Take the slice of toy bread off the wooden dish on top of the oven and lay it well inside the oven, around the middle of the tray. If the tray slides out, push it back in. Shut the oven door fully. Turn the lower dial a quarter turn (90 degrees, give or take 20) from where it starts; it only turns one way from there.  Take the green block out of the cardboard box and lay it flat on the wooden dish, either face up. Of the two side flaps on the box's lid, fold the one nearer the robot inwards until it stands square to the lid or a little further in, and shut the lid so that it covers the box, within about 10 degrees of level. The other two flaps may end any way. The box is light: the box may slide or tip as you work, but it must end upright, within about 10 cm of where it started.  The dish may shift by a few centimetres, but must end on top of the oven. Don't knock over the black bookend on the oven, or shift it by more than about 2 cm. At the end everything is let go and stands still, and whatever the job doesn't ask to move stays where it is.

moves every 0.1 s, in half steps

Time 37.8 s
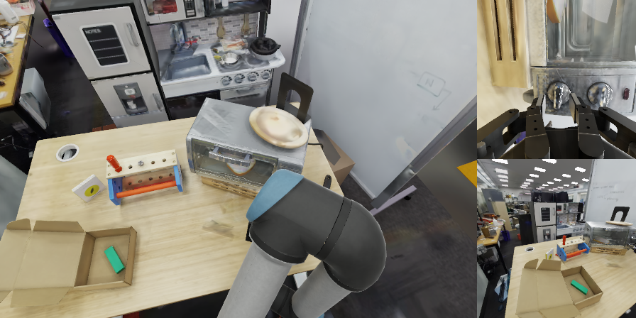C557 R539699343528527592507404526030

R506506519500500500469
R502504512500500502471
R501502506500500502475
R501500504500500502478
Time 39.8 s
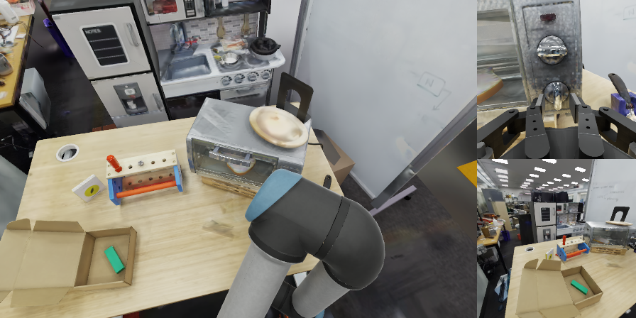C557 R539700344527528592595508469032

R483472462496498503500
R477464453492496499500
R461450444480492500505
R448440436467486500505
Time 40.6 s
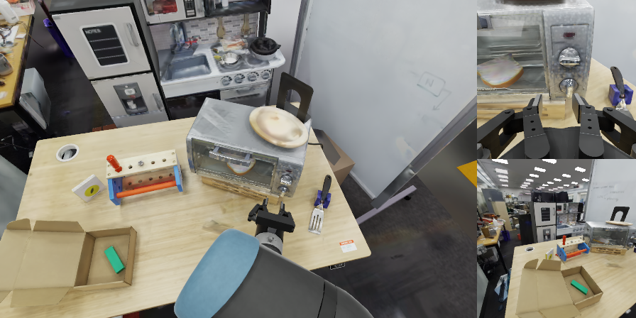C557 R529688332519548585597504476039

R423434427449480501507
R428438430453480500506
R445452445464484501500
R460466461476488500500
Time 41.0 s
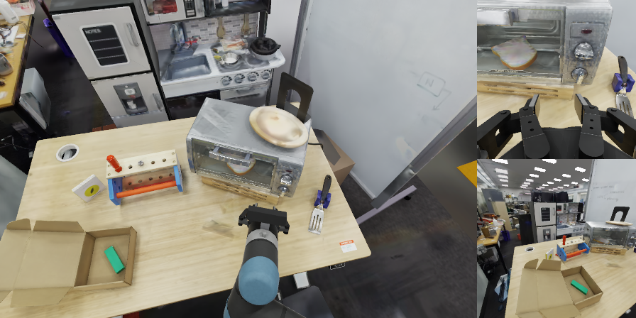C557 R522681325513564576598501483045

R477478474486492501500
R487488486494496499500
R495492493
R498496498
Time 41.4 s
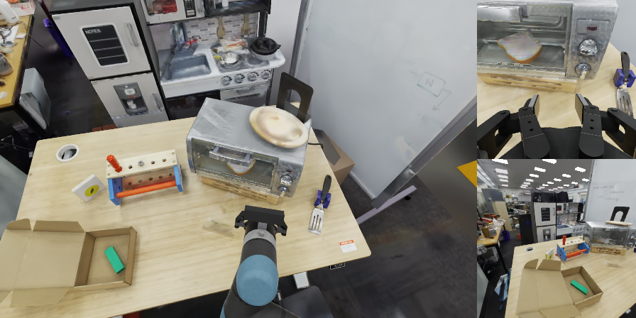C557 R519679323511567573599501485046

hold
hold
hold
hold
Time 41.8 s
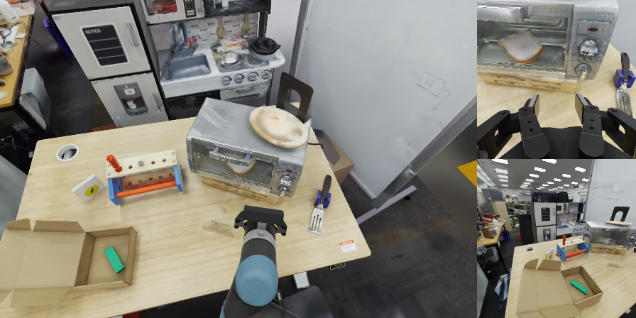C557 R519679323511567573599500485046

hold
R494502503498498500500
R476506513494494503500
R446512528487486506500
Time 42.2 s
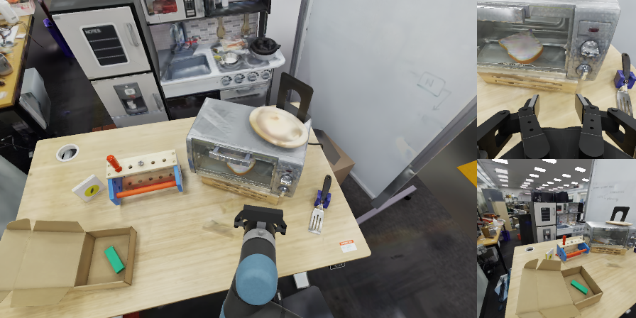C557 R518679323510567573599500486046

R406520544477476508500
R362530556467466510500
R316540560457456510500
R270550555449450507500
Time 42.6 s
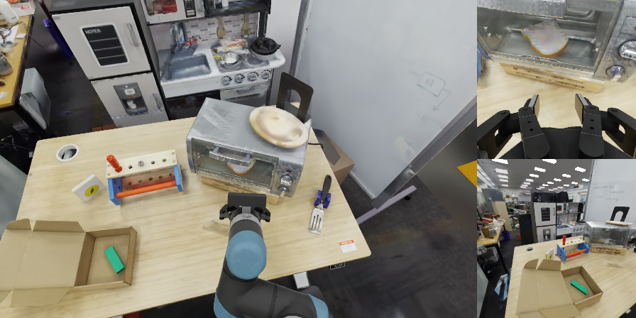C557 R504682330498576565600503499046

R226558538442442505500
R278548523453454500500
R252554499453452497500
R231560473449448489500
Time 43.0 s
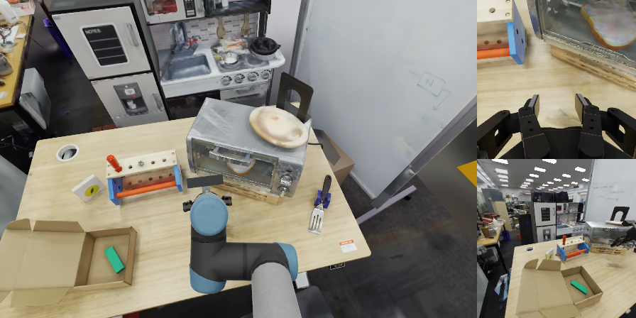C557 R474688334485588546598506520046

R283550469460458491500
R256556443456454484500
R242562413456450480500
R292550422466460482500
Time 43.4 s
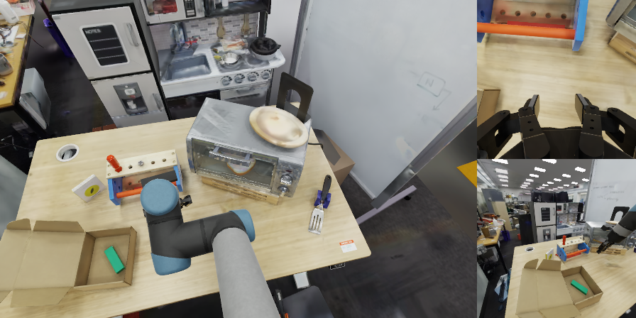C557 R445695328483595526592506538046

R279554396465456478500
R281556374467454474500
R330544395474464478500
R331546381475464476500
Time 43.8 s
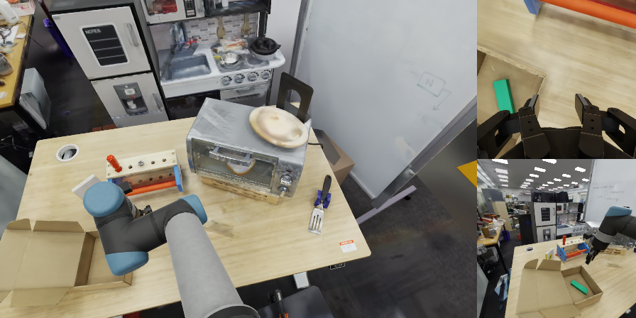C557 R420701316489599511585503553046

R347544378477466476500
R364540381480468477500
R392534400484474481500
R430524428489484486500
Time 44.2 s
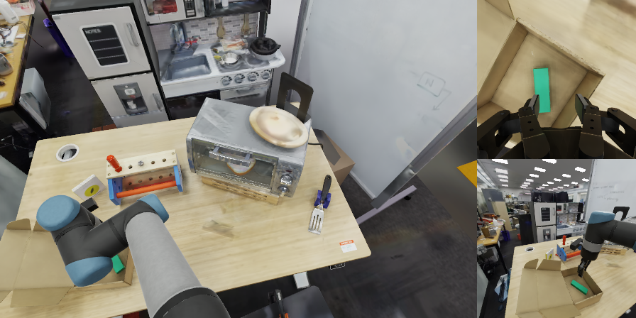C557 R403705303497600502577501564046

R459514455494490491500
R481508475497496494500
R492504487
R499504494
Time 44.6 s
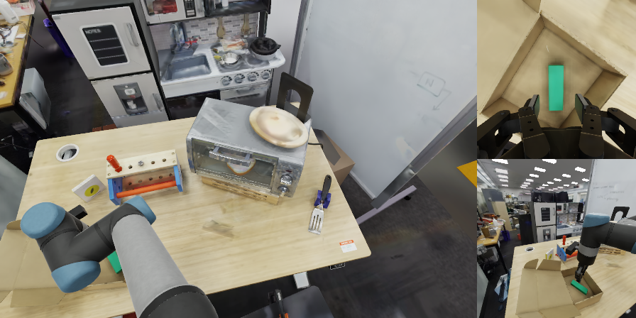C557 R399706299500600501575500566046

R499504496
hold
hold
hold
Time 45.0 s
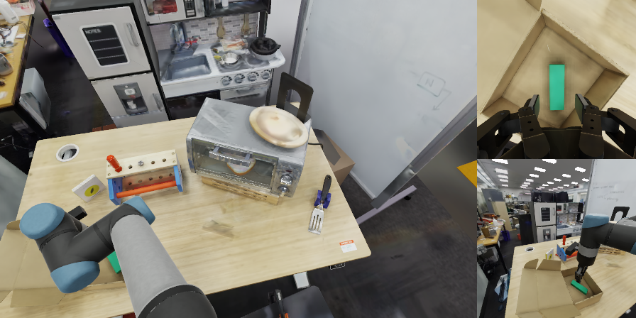C557 R399707298500600500575500566046

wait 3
R502528502
R504582499
R508608497500502500500
R508596497
R506570497
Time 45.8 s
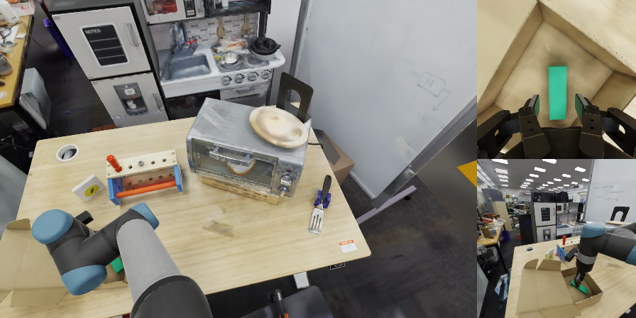C557 R399717298500600500575500566046

R506542497
R504522499
R504512499
R502506500
